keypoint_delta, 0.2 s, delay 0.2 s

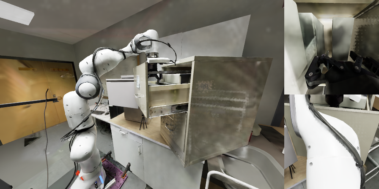R 72 83 624, -1 100 -1, -97 -1 -25, 82. Camera 686, -1 23 97, 100 4 0

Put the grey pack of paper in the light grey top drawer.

R496522498507498503498501501
